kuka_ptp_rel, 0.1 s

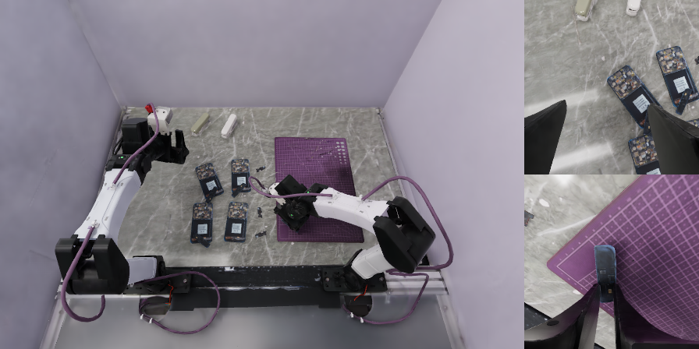R joints 45 84 45 -35 -2 -3, 179 -120 36, 18 22 -96, 75 -66 -1, 15. L joints -1 73 60 -22 15 5, 368 265 214, 79 -27 -54, -27 -96 8, 86. Camera -181 10 954, 52 -3 -85, -1 -100 3

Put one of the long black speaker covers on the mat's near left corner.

R: PTP_REL {A1 -0.01, A2 0.13, A3 -0.21, A4 0.41, A5 0.00, A6 -0.02}
R: GRIP(0.0)
L: PTP_REL {A1 3.91, A2 6.28, A3 3.56, A4 -7.92, A5 4.10, A6 11.46}
